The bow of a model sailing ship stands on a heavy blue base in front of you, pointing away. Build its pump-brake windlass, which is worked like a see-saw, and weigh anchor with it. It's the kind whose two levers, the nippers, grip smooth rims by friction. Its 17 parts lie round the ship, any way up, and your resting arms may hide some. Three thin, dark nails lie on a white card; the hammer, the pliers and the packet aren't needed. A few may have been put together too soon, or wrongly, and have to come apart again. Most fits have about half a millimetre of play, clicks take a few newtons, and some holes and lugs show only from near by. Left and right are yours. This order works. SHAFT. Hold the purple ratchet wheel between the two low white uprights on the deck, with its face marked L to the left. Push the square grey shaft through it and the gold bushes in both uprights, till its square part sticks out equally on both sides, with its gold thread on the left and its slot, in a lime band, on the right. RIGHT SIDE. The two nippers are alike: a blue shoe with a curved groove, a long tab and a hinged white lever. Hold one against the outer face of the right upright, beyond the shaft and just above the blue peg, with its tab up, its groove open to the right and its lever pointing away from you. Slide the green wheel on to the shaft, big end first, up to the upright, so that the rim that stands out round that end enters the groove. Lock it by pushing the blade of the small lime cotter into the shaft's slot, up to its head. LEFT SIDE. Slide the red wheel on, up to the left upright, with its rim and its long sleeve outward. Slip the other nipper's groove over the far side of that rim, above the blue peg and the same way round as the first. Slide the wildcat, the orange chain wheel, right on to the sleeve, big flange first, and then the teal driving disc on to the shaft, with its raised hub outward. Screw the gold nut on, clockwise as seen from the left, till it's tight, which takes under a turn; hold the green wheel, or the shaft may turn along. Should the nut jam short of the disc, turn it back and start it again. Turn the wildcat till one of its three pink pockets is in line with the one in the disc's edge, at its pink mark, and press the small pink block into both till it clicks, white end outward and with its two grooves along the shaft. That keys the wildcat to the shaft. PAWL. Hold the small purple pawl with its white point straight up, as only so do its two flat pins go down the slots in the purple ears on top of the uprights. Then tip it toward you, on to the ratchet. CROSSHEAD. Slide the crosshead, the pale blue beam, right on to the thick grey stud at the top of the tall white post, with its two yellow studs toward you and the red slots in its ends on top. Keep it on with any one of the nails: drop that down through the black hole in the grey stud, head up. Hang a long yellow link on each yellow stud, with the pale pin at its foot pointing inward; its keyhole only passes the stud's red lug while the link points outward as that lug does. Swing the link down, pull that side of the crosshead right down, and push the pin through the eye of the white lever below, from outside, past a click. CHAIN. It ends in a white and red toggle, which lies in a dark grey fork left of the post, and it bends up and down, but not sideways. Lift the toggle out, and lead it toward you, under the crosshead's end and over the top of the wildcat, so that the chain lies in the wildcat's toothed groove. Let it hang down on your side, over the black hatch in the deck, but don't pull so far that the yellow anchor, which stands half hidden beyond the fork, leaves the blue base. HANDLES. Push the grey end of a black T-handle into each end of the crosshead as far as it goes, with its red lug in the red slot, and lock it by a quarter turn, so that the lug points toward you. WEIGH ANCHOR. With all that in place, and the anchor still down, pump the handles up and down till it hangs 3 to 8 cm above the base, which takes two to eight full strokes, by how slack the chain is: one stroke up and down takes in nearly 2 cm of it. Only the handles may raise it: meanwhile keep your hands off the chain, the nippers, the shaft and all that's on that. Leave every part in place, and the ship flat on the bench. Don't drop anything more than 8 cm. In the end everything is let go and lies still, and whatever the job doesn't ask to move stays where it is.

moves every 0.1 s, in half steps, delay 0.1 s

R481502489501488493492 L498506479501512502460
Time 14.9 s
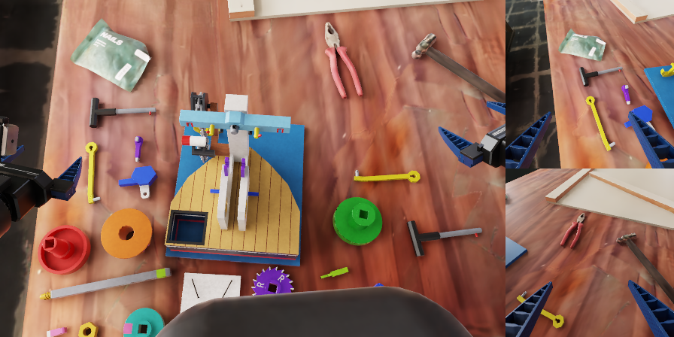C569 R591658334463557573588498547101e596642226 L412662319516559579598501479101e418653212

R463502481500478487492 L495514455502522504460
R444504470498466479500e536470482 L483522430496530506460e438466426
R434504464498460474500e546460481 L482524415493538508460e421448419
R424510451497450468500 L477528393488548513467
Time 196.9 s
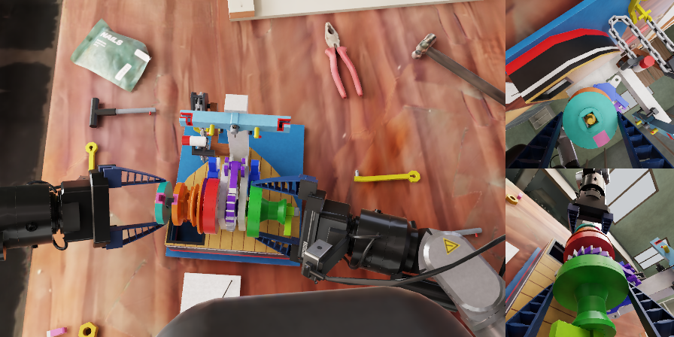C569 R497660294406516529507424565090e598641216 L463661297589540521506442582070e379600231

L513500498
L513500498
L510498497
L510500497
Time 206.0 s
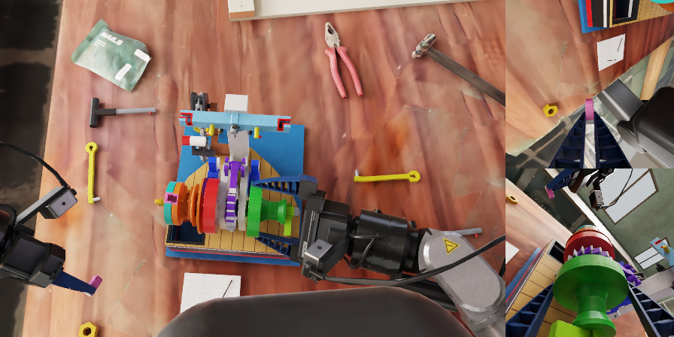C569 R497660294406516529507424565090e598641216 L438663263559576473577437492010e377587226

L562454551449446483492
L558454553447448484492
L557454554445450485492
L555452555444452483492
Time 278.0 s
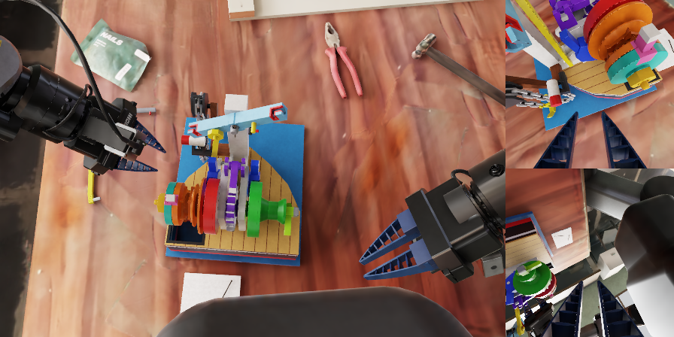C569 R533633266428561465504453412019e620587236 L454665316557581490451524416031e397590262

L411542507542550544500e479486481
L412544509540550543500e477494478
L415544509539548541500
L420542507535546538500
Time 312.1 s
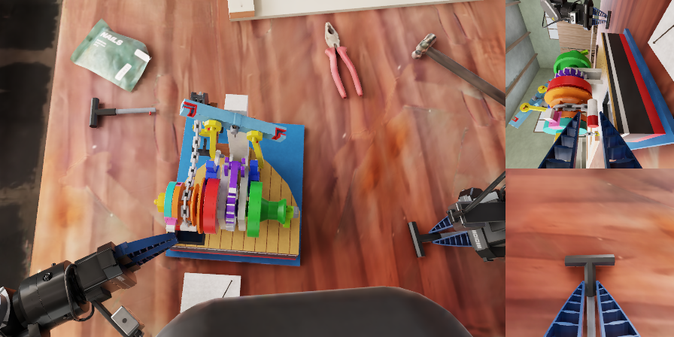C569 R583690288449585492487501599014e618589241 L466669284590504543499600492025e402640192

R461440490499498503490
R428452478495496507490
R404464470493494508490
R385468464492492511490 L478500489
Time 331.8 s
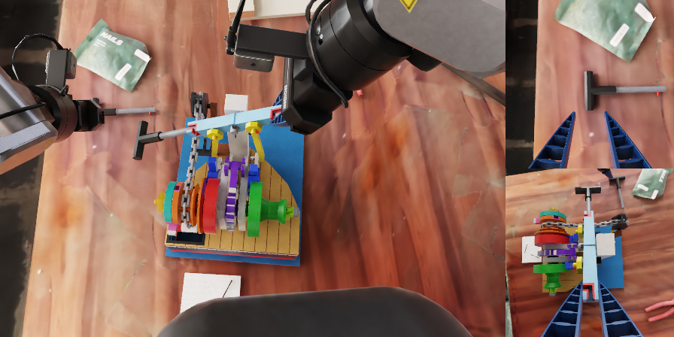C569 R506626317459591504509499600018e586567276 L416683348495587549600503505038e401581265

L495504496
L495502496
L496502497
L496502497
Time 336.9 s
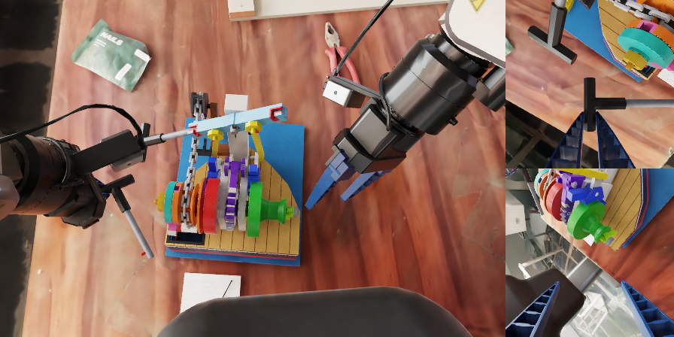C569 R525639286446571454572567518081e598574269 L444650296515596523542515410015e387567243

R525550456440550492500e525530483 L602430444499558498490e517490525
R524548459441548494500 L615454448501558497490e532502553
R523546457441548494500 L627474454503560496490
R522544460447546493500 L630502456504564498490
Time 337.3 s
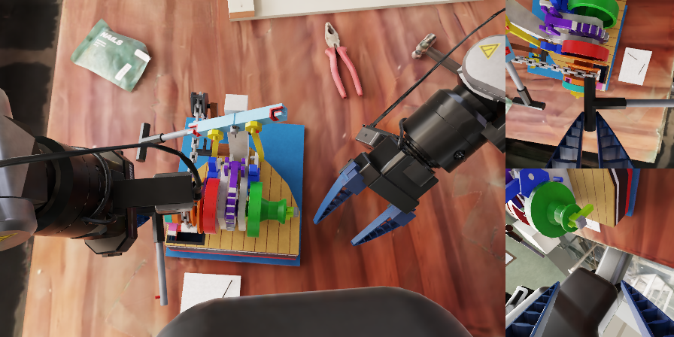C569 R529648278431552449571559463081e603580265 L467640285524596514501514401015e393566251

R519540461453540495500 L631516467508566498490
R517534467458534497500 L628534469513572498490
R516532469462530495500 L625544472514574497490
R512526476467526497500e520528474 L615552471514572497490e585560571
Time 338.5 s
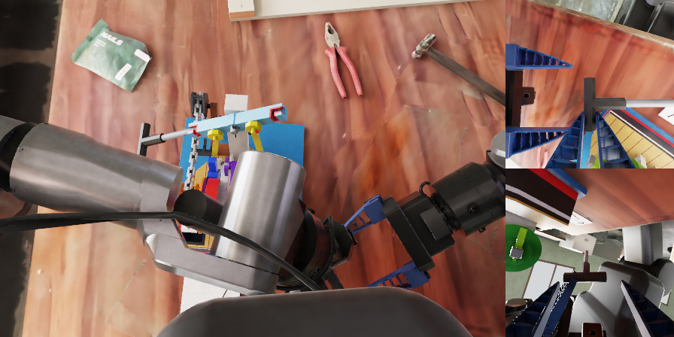C569 R533657269416535459552531420081e610588257 L526658272538592500416535459015e436583280

L511498499
hold
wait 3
R489504492
R478506487499500503500
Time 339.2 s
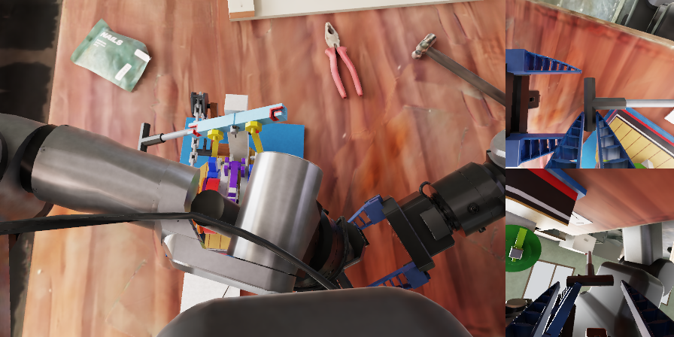C569 R532657269416535459552531420081e610588257 L529657272539592500416535459015e439585280

R484504490
R485504492
R482506491
R485502492
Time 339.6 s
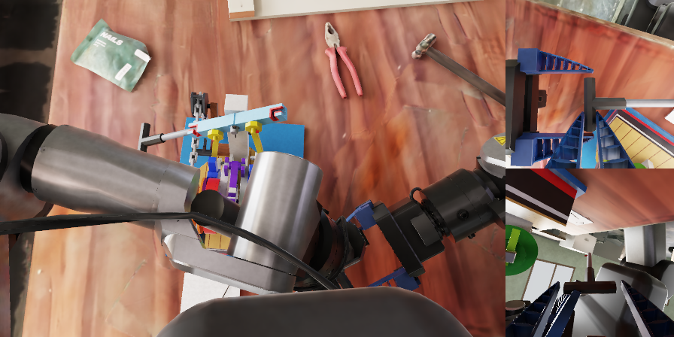C569 R529659267416534459552531420081e610589257 L529657272539592500416535459015e439585280

R488504495
R488504495
R489504492
R490504494
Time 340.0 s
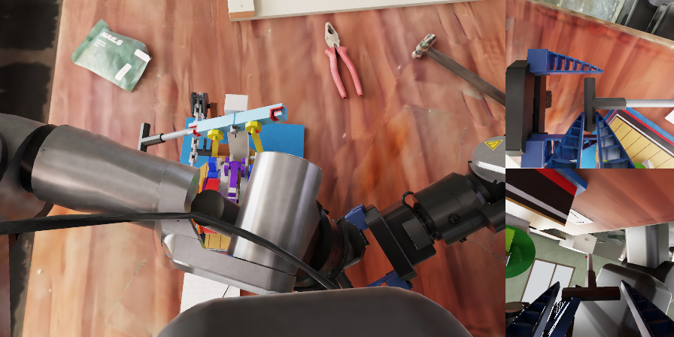C569 R526659266416534459552532420081e610590257 L529657272539592500416535459015e439585280

R490504494
R490504494
R492504493
R495502496e504508494
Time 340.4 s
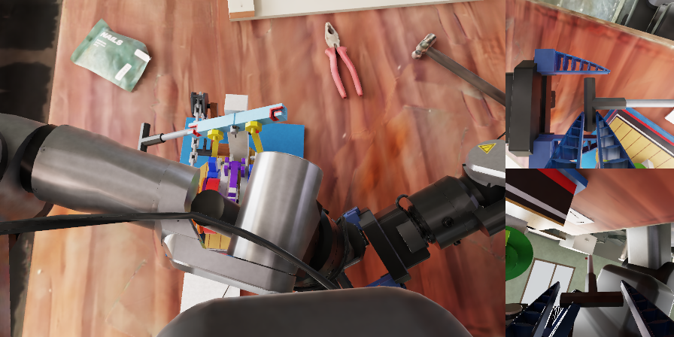C569 R525660265415534459552532420081e610591258 L529657272539592500416535459015e439585280

Re504506494
R500500500500502500470
R502500499500500500470
R502500499500500500482
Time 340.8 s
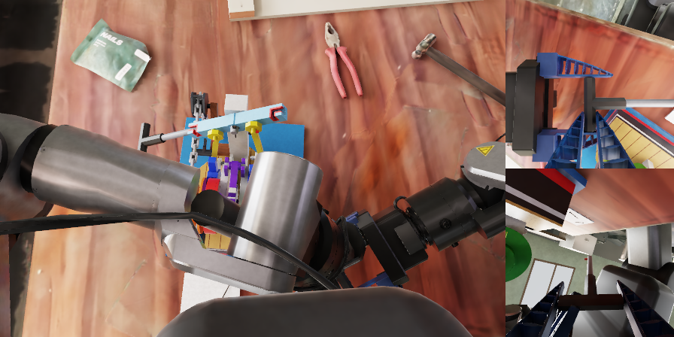C569 R524660265416534459551531420068e610591257 L529657272539592500416535459015e439585280

R500500500500500500486
R500500500500500500486
R500500500500500500486
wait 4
L500500500500500500514
L500500500500500500513
L500500500500500500510
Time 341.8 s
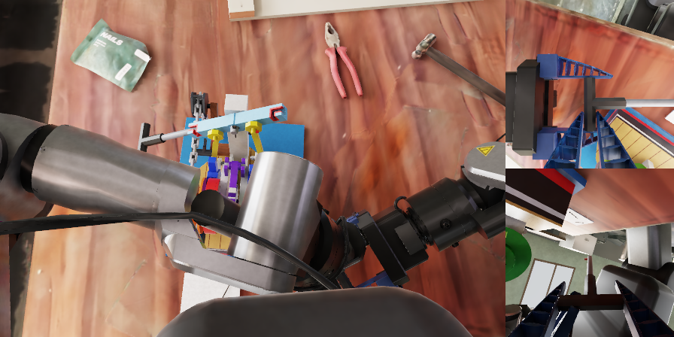C569 R524660264416534459552531420066e610591257 L529657272539592500416535459021e439585280

hold
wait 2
L490480498497502508500
L481458498495502516500
L462454508496500509500
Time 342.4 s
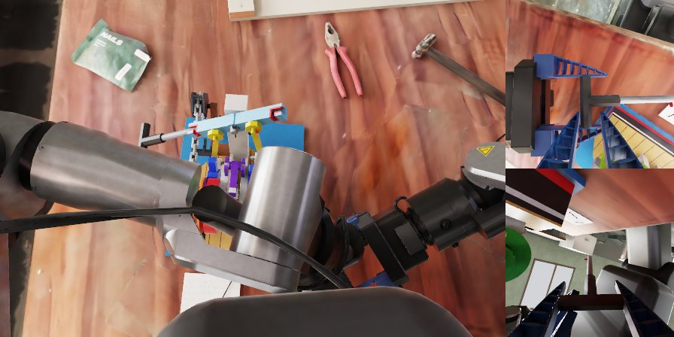C569 R524660264416534459552531420066e610591257 L526654271533594498413529459027e437582280

L437466512
L403484516500498496500
L389494516501500488500
L375500519502498486500
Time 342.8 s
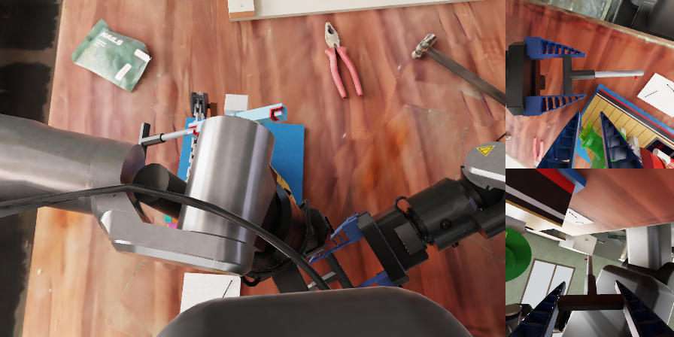C569 R524660265416534459552531420066e610591257 L512649274534594498414531460027e424579276

L367500521503496485500
L364502520502494486500
L364502520502494486500e372510368
R503484514510500502490 L366500519502494486500e398500361
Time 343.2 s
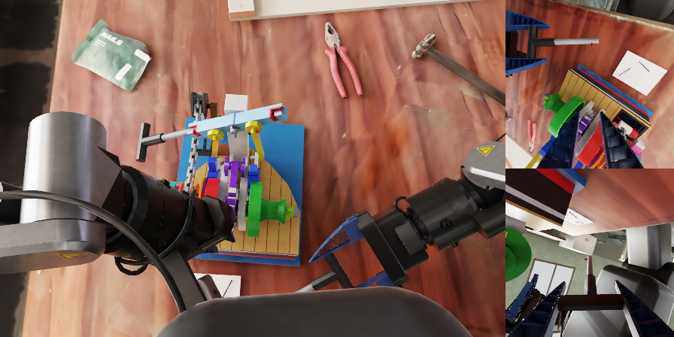C569 R524660265416534459552531420066e610590256 L481648279546589501418542462027e392580253

R508468529519500502490 L369500520501492484500
R512452546528500502490 L378502521500492487500
R512442554534498501490 L387504520500492491500
R515428569544498502490 L403502516500494491500
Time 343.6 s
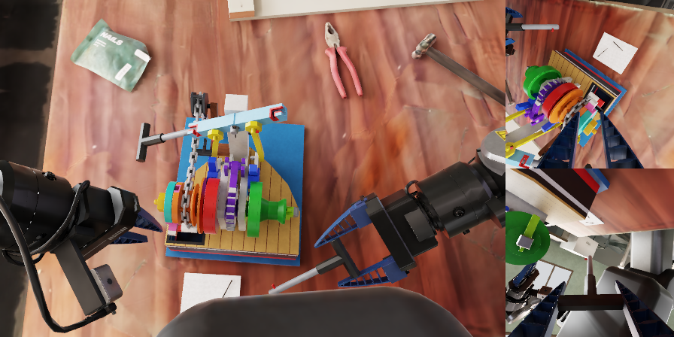C569 R526653271415539464551543426066e612586254 L460648282554584502423550461027e380577232

R517418577548498502490 L413502515500494491500
R520410584553498502490 L430502513501494493500
R520402588557498502490 L440504510500496496500
R520404588555498503490 L466504504
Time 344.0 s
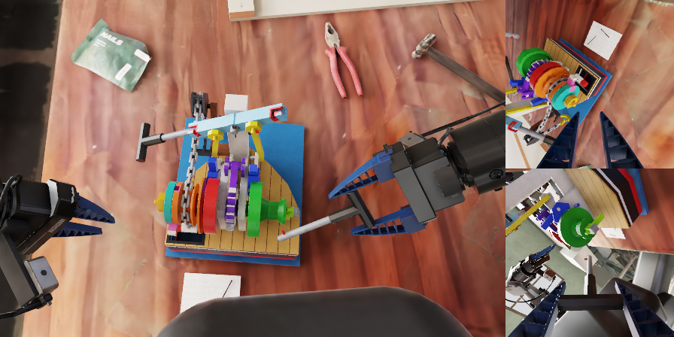C569 R529637287415548478552567447066e613577250 L444648285559581505427556461027e378571223

R519406587554498504490 L489502501
R517416579548498502490 L499502498
R516422571544498502490
R513432561538498503490
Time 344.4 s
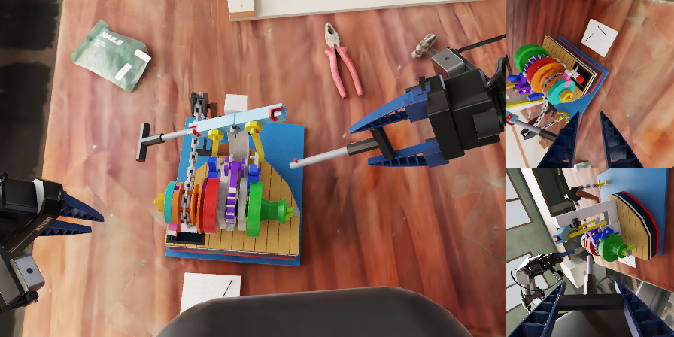C569 R533619304414551495551583476066e613572248 L441648285559581505427556460027e378571222

R512440554535500502490
R495466538523500502490
R480488526513500500490e497512513
R483500511506498499490e498514510
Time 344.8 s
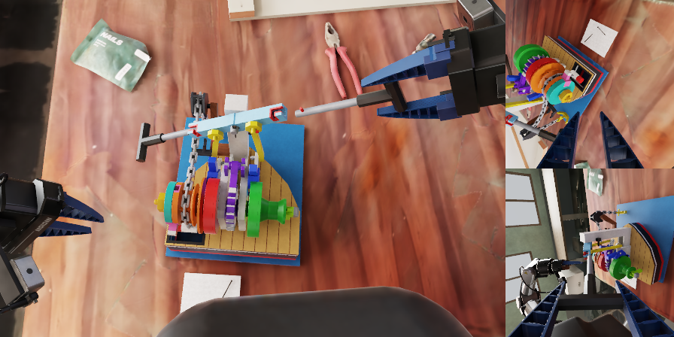C569 R534609314414550506550587494066e613571249 L441648285559581505427556460027e378571222

R494502501
hold
hold
hold
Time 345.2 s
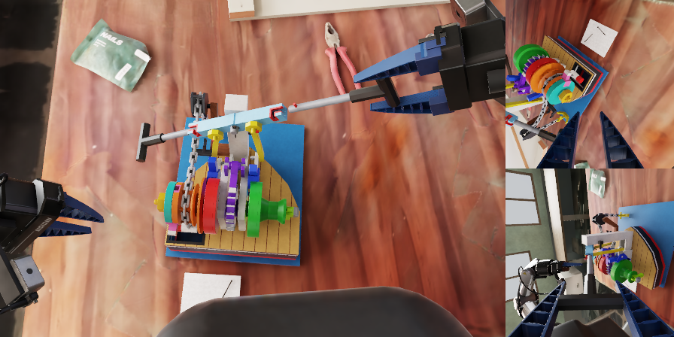C569 R532609315414550506550587496066e612572250 L441648285559581505427556460027e378571222

R495502498
R491502496503498501490
R492504497
R495502498
R496502500
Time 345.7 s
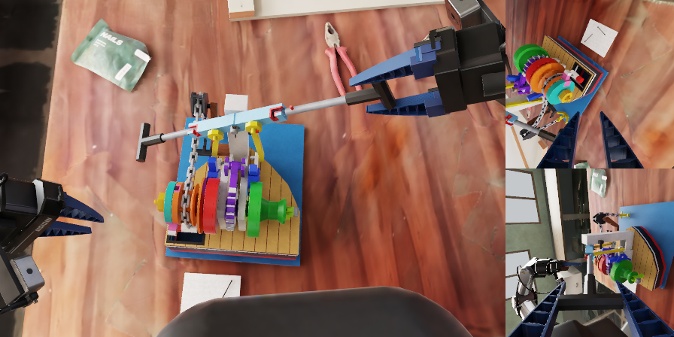C569 R531609314413550506550587498066e612573250 L441648285559581505427556460027e378571222

R494502501
R494504501
R496504500
R494506501
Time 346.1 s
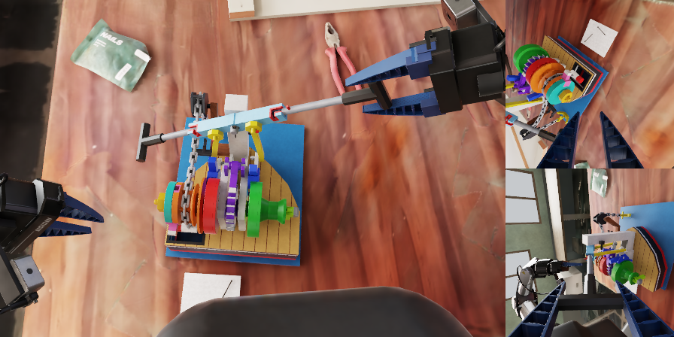C569 R530610315413549506549587498066e612573250 L441648285559581505427556460027e378571222

R491506500
R488508499
R489508501
R489508501
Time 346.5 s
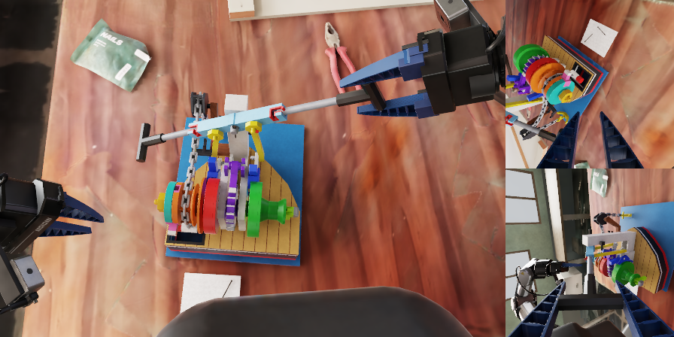C569 R528611315413549506549587498066e612573251 L441648285559581505427556460027e378571222

R491506500
R491506500
R489508501
R489508501
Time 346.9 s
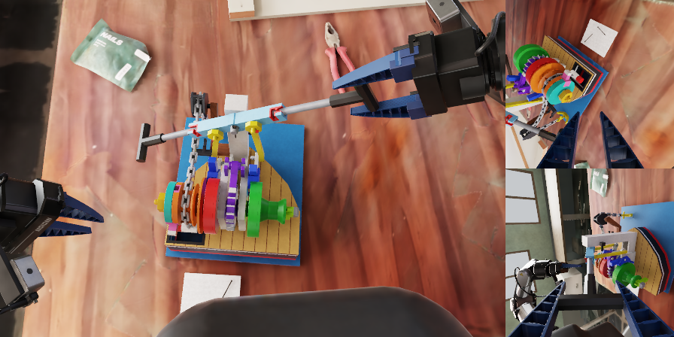C569 R526612315413550506549587498066e612573252 L441648285559581505427556460027e378571222

R491506500
R493504499
R496504500
R500500500
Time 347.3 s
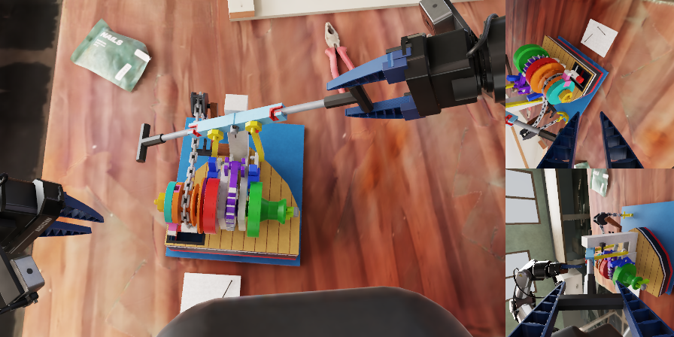C569 R525613315413550506550587498066e611574252 L441648285559581505427556460027e378571222

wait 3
R500500500524486499490
R500500500547472496490
R500500500554468495490
R500500500555468494490
R500502500555470494490
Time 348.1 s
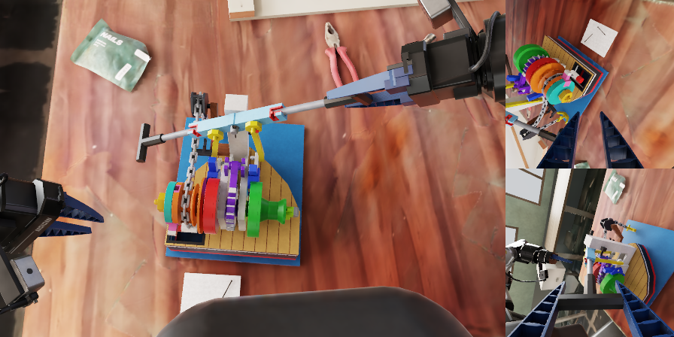C569 R525613315414550506549579537066e612574252 L441648285559581505427556460027e378571222

R500502500554470495490
R500502500554468495490
R498502501554468495490
R498502501554468495490
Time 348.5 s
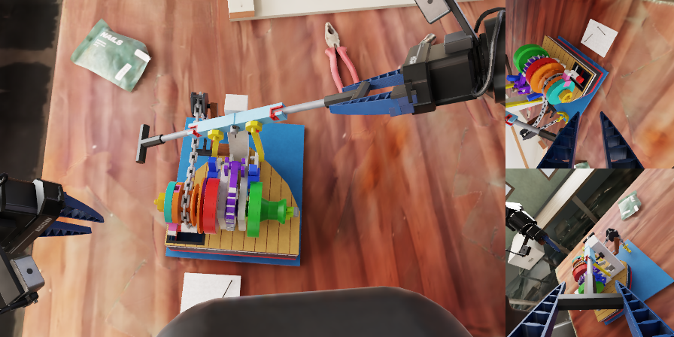C569 R525613315414551506537553576066e612575252 L441648285559581505427556460027e378571222

R500502500554468495490
R499502498552470496490e505518497
R499502498547472496490e505518497
R499502498541476497490
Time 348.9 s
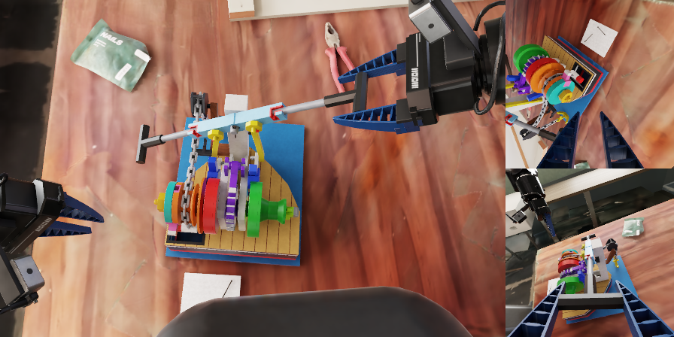C569 R525613316414551507518517597066e613577251 L441648285559581505427556460027e378571222

R498502501539478498490
R498502501521488498490
hold
hold
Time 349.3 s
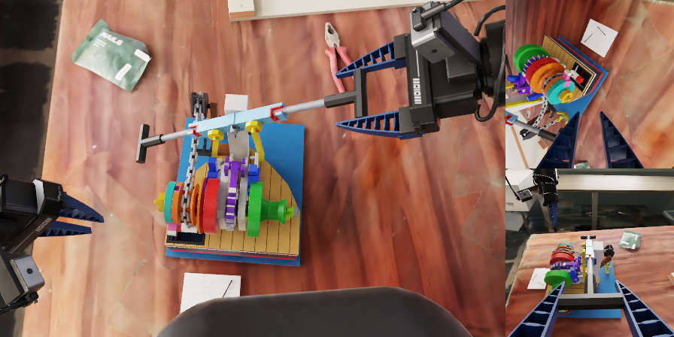C569 R525613316414551507506496600066e613578251 L441648285559581505427556460027e378571222

hold
R509516500
R518532500499500498490
R527556500497502495490
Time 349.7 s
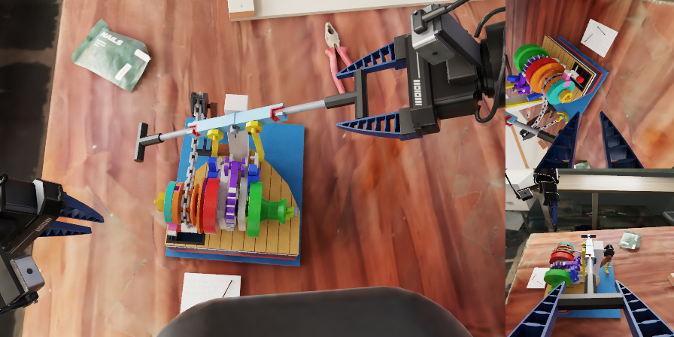C569 R526615316414551507505495600066e613579251 L441648285559581505427556460027e378571222

R529570499498500492490
R521556498
R514556497
R513568498497502495490
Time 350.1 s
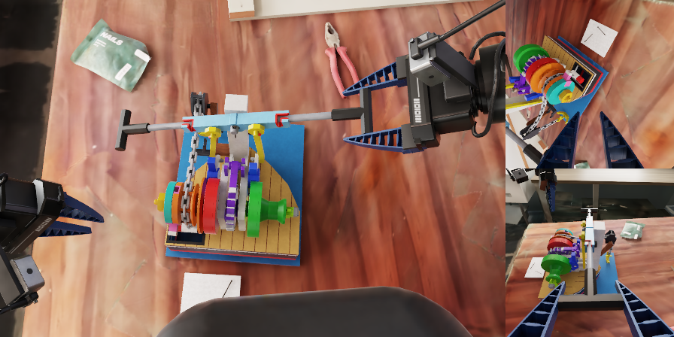C569 R530625316416554507505495600066e614581250 L441648285559581505427556460027e378571222

R512574496496502493490
R503572496
R498576496497500495490
R495574496496500493490
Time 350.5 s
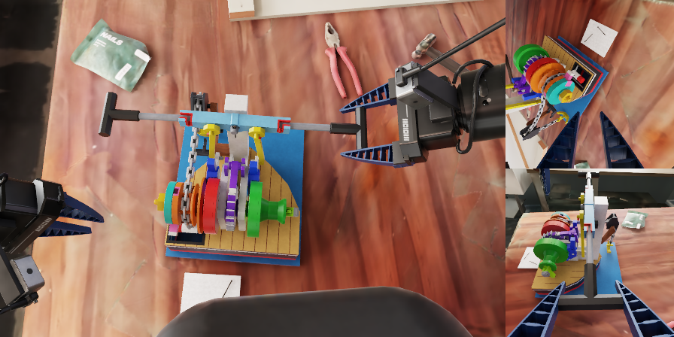C569 R531639316418557508506495600066e614585251 L441648285559581505427556460027e378571222

R487572497e494542510
R483574497e492550511
R487552496
R487538496
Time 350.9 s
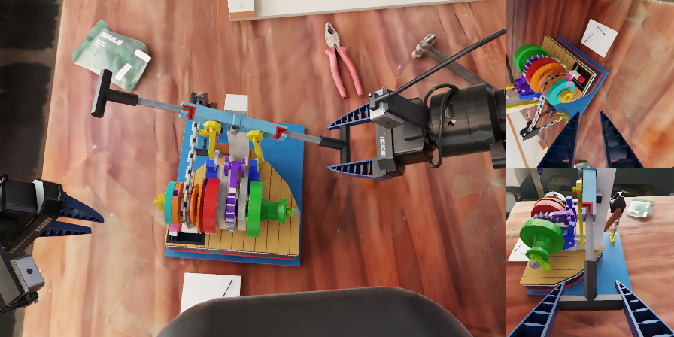C569 R529652316419559507506496600066e612593253 L441648285559581505427556460027e378571222

R485540497
R497514495
R512482494
R524448494
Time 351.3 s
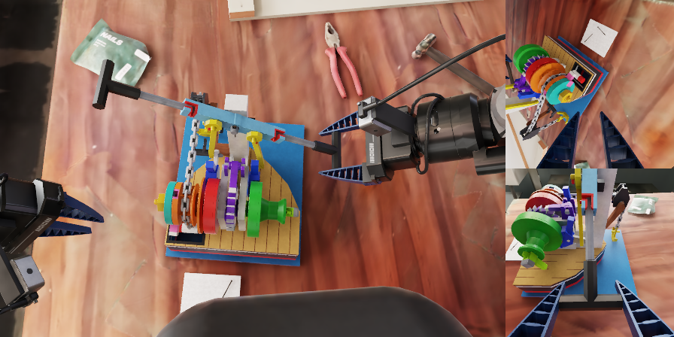C569 R527656316419559507506496600066e612595254 L441648285559581505427556460027e378571222

R527430495
R521414496502498504490
R513404498503498505490
R500398500501500506490
